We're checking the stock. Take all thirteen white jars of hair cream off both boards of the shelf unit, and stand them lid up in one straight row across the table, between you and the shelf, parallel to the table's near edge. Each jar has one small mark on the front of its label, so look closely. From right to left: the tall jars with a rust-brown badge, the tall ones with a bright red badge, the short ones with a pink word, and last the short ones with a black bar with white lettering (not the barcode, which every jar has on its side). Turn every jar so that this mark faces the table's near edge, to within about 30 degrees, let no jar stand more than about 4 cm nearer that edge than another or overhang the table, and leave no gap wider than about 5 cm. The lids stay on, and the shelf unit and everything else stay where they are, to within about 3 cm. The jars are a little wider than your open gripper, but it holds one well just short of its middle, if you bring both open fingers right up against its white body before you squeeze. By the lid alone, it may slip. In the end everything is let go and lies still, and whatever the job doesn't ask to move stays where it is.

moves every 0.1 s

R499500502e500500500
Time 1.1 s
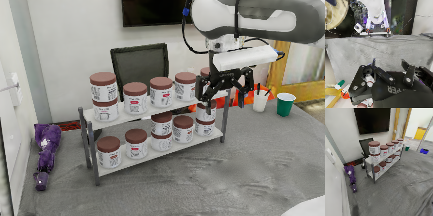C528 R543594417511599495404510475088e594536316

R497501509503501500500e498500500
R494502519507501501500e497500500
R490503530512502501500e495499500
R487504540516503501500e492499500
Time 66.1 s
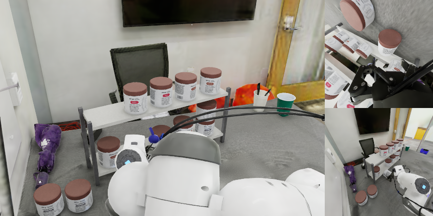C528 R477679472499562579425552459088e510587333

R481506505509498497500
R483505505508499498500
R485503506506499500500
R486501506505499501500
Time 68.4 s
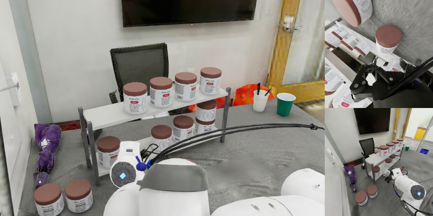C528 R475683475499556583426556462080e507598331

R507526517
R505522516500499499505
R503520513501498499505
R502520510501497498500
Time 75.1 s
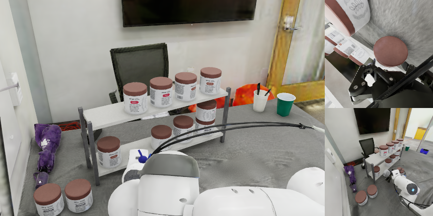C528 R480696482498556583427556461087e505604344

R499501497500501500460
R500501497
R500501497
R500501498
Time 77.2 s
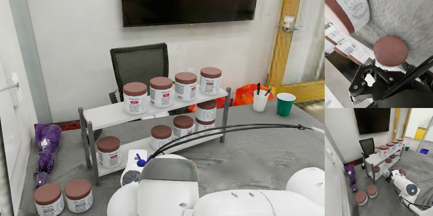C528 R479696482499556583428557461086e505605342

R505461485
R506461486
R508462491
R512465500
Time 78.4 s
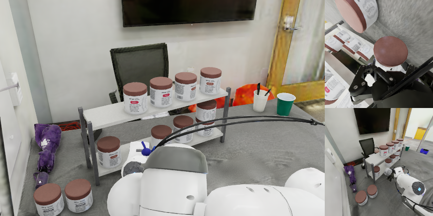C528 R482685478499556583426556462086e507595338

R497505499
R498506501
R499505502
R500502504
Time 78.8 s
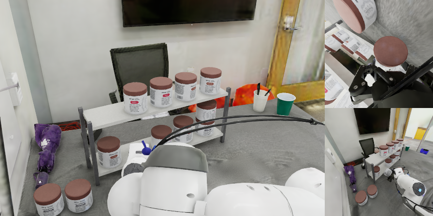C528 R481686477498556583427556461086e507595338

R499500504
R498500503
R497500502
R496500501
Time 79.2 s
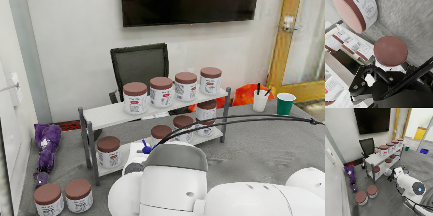C528 R482686478498556583427556461086e507595338

R497500501
R498500501
hold
hold
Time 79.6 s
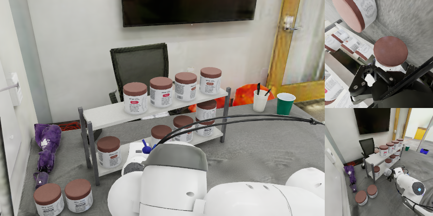C528 R481686478498556583427556461086e507594338

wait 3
R507483490497499497490
R513464481494499494490
R524447472490498491490
R533436464486498489490
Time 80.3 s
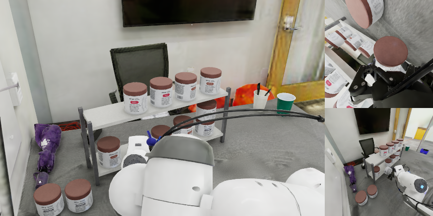C528 R482677477499557582431559458086e510587336

R547443463481498487490
R558455465477497485490
R562475474476496485490
R561489483477496487490
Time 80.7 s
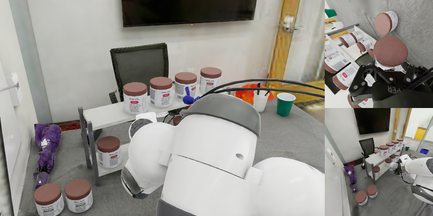C528 R497662473508569571441561447087e520567333

R551498488480496489490
R545502494482496490490
R542503499483495490490
R539503502484496490490
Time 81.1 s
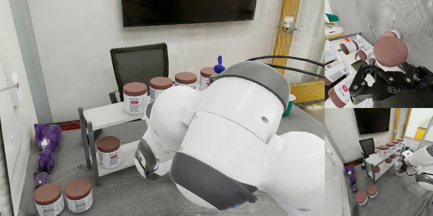C528 R512663473515579559450558435087e527556339

R541502505484496490490
R541501506484496490490
R537500507485496490490
R536499509485496490490
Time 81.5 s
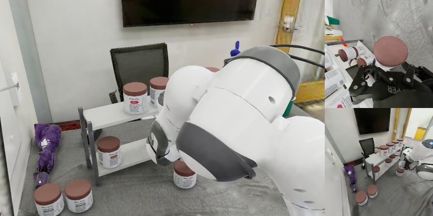C528 R527664476523585548459553426087e531553347

R536498510485496490490
R534498510485496490490
R535498510485497490490
R536499511484497489490
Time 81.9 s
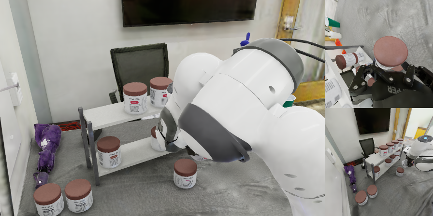C528 R540665479531587537467547418087e533551354

R532500510485497490490
R533501510485497489490
R534501510484496489490
R532501509485497489490
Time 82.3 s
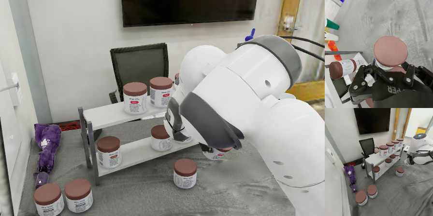C528 R553665483539588526475537411087e534552363

R535501511485497488490
R537501511485497486490
R536502511485497486490
R537504512485497485490
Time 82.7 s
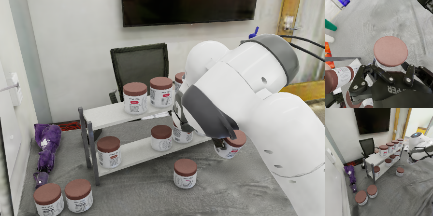C528 R565666487546588516482527405087e536554371

R538506513485497484490
R538507512486498484490
R538511513486498484490
R538516514486498484490
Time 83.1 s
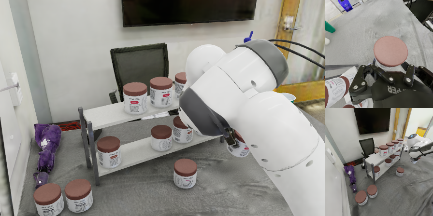C528 R578668491555584507488516402087e535559380

R537519514486498485490
R534526514488498486490
R531531514489499487490
R528534513490499488490
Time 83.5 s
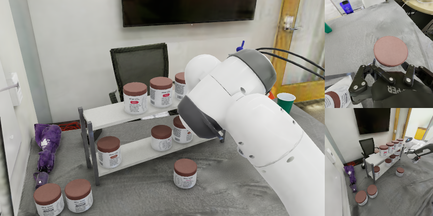C528 R590675496561579501492508401087e535567390

R523538513491500489490
R520540512493500490490
R516540511494500491490
R511531508495501493490
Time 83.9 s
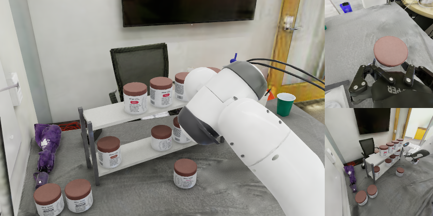C528 R597685500566575498493503400087e535577398

R507529506496501494490
R504526505497501495490
R501525503497501496490
R501524501498501496490
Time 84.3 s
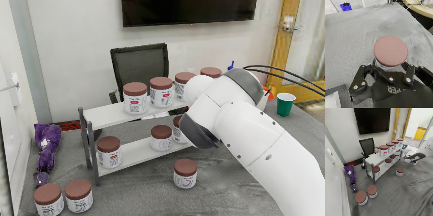C528 R599691502567574497494501400087e536583403

R500522499498501497490
R499520498498502497490
R498519497499502497490
R497518497499502498490
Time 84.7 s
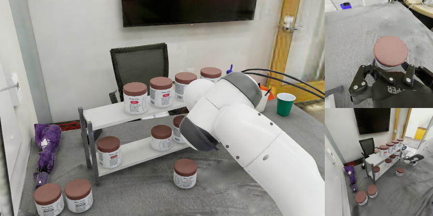C528 R600695503568573497495500400087e537586404

R497516496499502498490
R497516495499503498490
R497516495500503498490
R497515495500503498490
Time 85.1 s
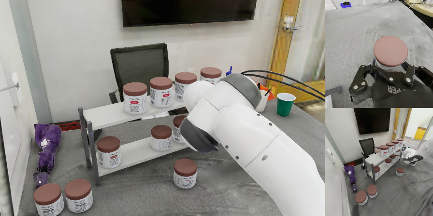C528 R600697503568573497495500400087e537587405

R497513495500503498490
R497512494500503498490
R497511494500503498490
R496510494500503498514
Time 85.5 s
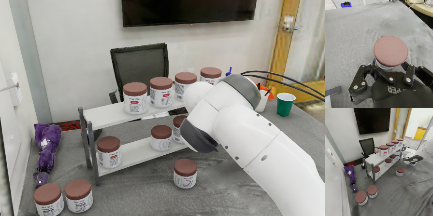C528 R600698503568573497496500400087e537588405

R496510494500503498500
R497509494500503498500
R498506495500503498500
R498505494499503499500
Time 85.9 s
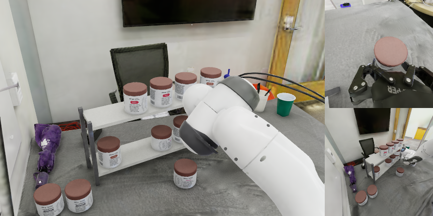C528 R600699503569572496494501400088e536589405

R498504494
R498503496
R499502496
R500501497
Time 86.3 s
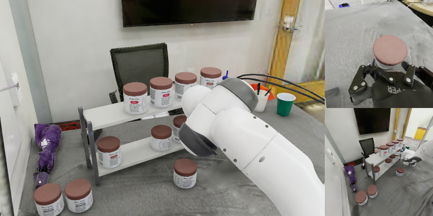C528 R599700503569572495493500400088e536590405

R501500497
R501500497
R501500497
R501500498
R501500498
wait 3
R496496499
R491492500
R485484499
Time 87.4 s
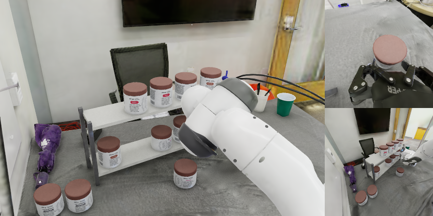C528 R599700502569572494492499400088e535590405

R479475500
R476460499
R474448498
R475440496
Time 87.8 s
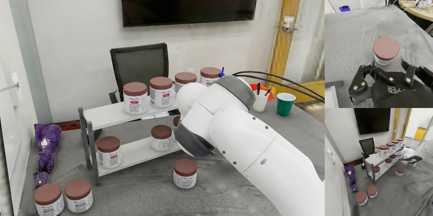C528 R592691501570571494492500400088e533586401

R477436492
R486453492
R494471493
R500486495
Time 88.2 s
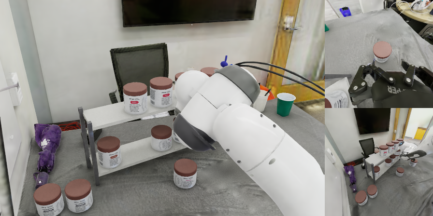C528 R587678500569572494490501400088e532579396

R504493497499497500500
R503494499499497499500
R500495501500497500500
R497496502501497501500
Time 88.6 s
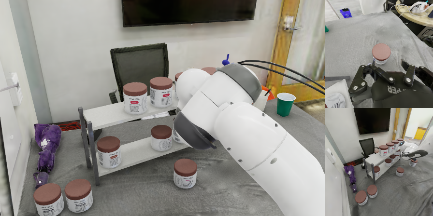C528 R589677499570571493491500400088e533577396

R496498503
R497500502
R498501501
R500502501
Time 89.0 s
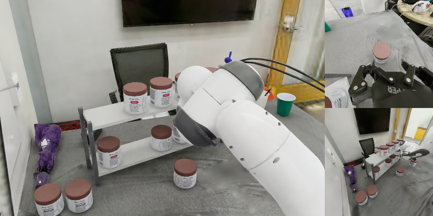C528 R588676499569572495493500400088e533576395

R501502501
R501501501
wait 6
R498499491500504505500
R495498480501507511500
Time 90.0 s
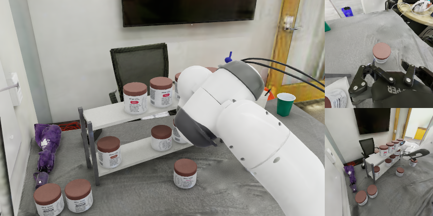C528 R588677498569572495493500400088e534575395

R487496481502512517500
R479495485503515522500
R472494494504516525500
R468494499504517526500
